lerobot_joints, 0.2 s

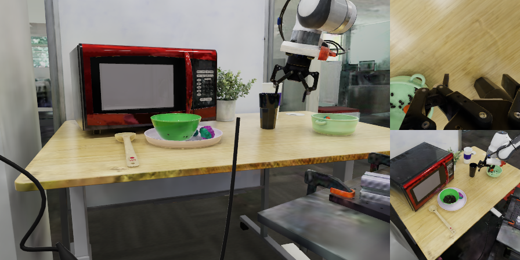R joints -86 22 64 -140 -25 155 49, 491 -144 122, 15 11 -98, 79 58 19, 87. Camera -178 673 219, 82 -54 -20, -55 -84 0
{"j1.pos": -86.4, "j2.pos": 21.9, "j3.pos": 63.8, "j4.pos": -140.1, "j5.pos": -24.6, "j6.pos": 155.3, "j7.pos": 48.6, "grip.pos": 99}

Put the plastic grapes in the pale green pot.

{"j1.pos": -77.9, "j2.pos": 20.1, "j3.pos": 60.7, "j4.pos": -138.1, "j5.pos": -21.5, "j6.pos": 152.7, "j7.pos": 62.0, "grip.pos": 100}
